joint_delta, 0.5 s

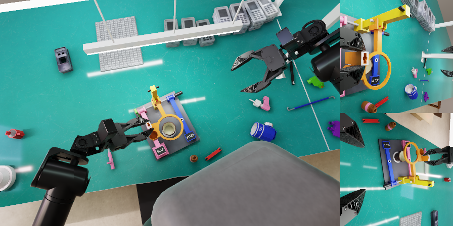R joints -28 -62 25 -96 -23 10 85, 413 -244 221, -8 73 -68, 99 10 0, 82. L joints 16 45 -5 -129 15 27 -52, 332 96 145, 22 -83 -51, -97 -25 0, 26. Camera 168 51 861, 27 -6 -96, -21 -98 0

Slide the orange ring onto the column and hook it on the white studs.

R500500500500500500500499 L477497492518502501491474
